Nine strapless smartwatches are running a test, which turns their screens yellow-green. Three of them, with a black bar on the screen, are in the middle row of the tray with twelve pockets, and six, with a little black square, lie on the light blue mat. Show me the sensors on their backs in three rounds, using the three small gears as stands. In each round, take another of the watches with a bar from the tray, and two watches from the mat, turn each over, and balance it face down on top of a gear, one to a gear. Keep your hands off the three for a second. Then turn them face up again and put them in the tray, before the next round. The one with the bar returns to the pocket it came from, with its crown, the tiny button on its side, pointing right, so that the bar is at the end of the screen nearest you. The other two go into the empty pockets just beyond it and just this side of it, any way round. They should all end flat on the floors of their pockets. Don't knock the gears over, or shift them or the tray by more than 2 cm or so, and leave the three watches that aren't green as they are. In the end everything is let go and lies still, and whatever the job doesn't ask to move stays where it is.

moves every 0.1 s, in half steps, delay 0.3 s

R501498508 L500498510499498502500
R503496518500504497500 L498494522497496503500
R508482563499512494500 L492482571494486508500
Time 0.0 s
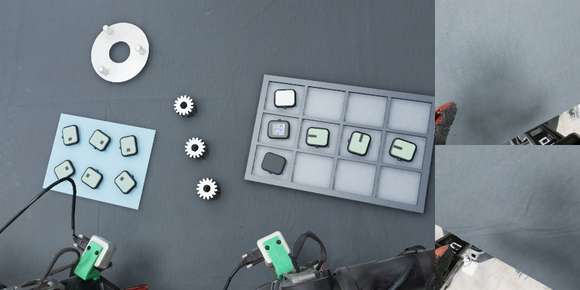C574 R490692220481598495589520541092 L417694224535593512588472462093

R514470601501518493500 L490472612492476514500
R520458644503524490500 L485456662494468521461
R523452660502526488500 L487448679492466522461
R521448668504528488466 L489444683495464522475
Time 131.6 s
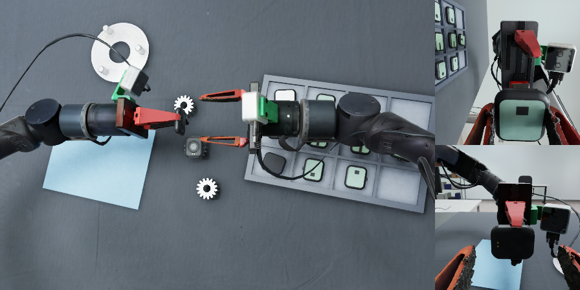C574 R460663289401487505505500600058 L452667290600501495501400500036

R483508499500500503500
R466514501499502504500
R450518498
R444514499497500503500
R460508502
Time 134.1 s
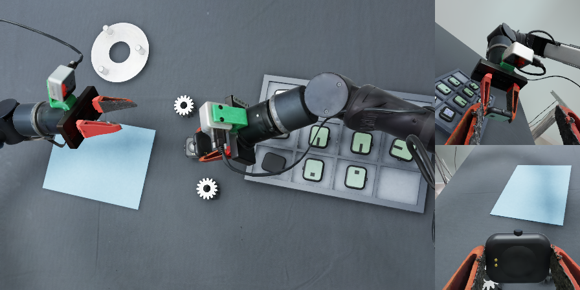C574 R457676278416550478486520597043 L428655292598482494486453413053

R494514459527500434490 L460490509536488493500
R493510461525504440490 L475496506521494496500
R490510464524508445490 L485498503508496499500
R481516469518506458490 L492500504
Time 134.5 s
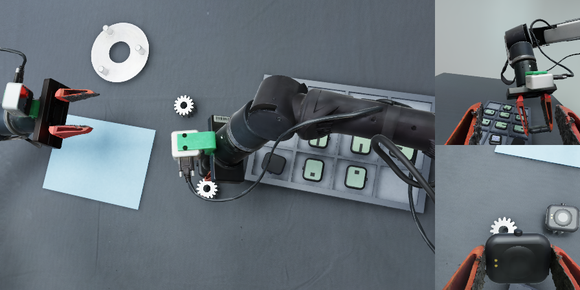C574 R459681271452586485494514599043 L418652293597475495494495400053

R472522475512502469490 L493500502
R474526482507502482490 L496500502
R474526487503500493490 L496500502
R487516497 L496500502
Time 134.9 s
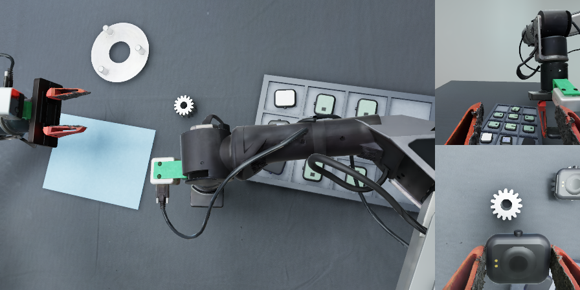C574 R458685266483598499505502600043 L417651294596474495495499400053

R496508502
R497502503
hold
hold
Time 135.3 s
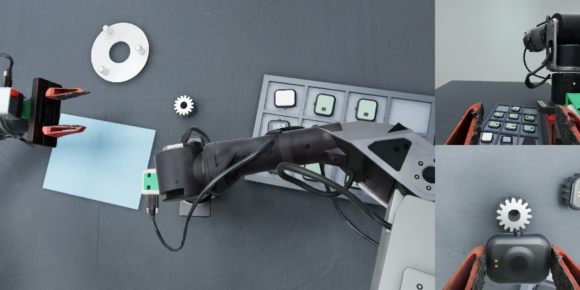C574 R454688264485599500504500600043 L416651294597474495495499400053

R502500504
R503502503
hold
hold
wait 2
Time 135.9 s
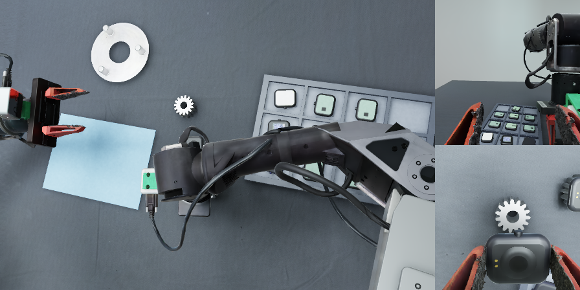C574 R454688264486599501505500600043 L416651294597474495495499400053

R497514500
R494528501
R490552497
R484568495
R486564492
R488550493
